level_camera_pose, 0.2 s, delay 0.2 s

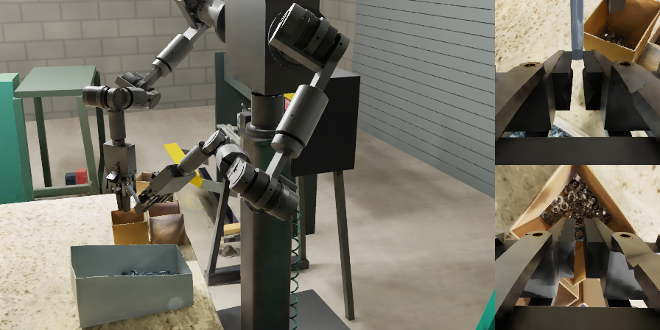R -386 740 1653, 1 100 0, -89 1 47, 7. L -304 687 1526, -64 69 34, 62 19 76, 8. Base. Camera 889, 0 34 94, 100 0 0
R404685663501600500411501547007 L424672631436569534562519576008 B500500500

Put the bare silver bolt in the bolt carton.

R406696664500600499412501547000 L424672632436569534562519576000
